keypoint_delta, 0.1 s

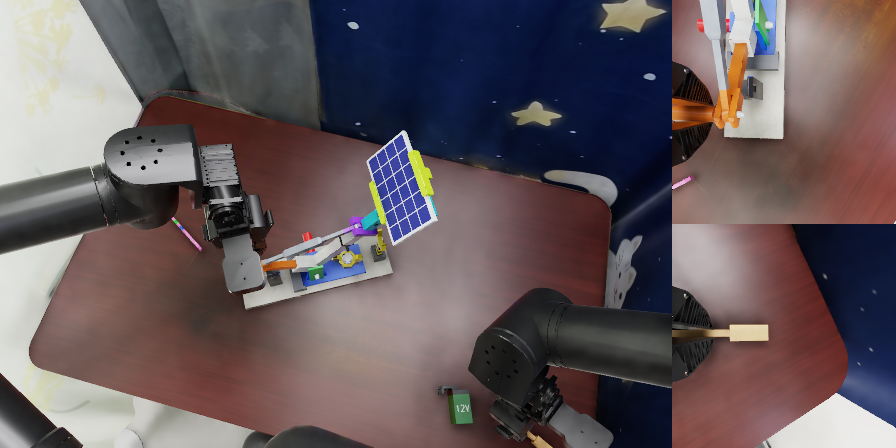R 313 952 -1, 29 92 -25, -66 0 -75, 6. L -147 836 273, -1 100 -5, -97 -2 -24, 13. Camera 969, 0 93 36, 100 0 0

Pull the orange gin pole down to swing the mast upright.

R500500500496500496504500504 L492510498517501502491500495
